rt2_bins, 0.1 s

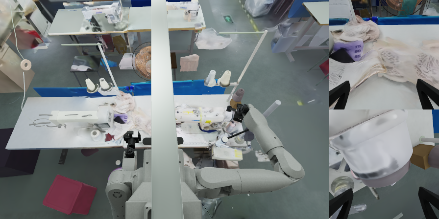R 541 -588 252, 36 -6 -93, 87 -35 36, 90. L 456 255 135, 94 2 -34, 1 -100 -2, 89. Camera -117 -10 1471, 51 0 -86, -2 -100 -1

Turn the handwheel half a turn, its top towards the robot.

0 134 127 131 133 138 112 0 128 128 128 128 128 128 2
